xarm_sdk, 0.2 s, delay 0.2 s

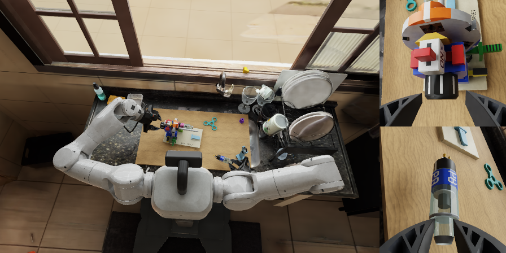R 218 -252 62, 64 53 -56, 75 -24 62, 19. L 389 167 153, 17 -51 -85, -96 12 -26, 54. Camera -178 -25 1209, 47 2 -88, 6 -100 1
right.set_servo_cartesian([218.2, -251.6, 62.2, 132.1, -33.5, 103.4])
right.set_gripper_position(178)
left.set_servo_cartesian([389.4, 167.2, 153.3, -163.0, -27.8, -105.0])
left.set_gripper_position(509)

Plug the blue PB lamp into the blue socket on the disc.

right.set_servo_cartesian([219.2, -250.7, 64.7, 131.7, -33.6, 103.5])
right.set_gripper_position(0)
left.set_servo_cartesian([389.5, 167.1, 153.1, -163.0, -27.8, -105.0])
left.set_gripper_position(510)
